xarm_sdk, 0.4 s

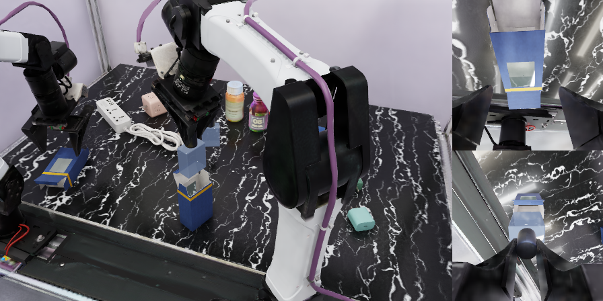R 187 -41 240, 14 40 -90, 94 -33 0, 23. L 199 324 84, 11 1 -99, 25 -97 2, 86. Camera -305 -324 651, 72 31 -63, 40 -92 0
right.set_servo_cartesian([186.5, -40.6, 239.6, -179.9, -25.4, 70.8])
right.set_gripper_position(227)
left.set_servo_cartesian([199.2, 324.2, 84.5, 178.9, -6.3, 14.6])
left.set_gripper_position(843)

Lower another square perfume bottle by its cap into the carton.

right.set_gripper_position(171)
left.set_servo_cartesian([190.9, 327.2, 81.6, 179.9, -3.3, 16.7])
left.set_gripper_position(850)
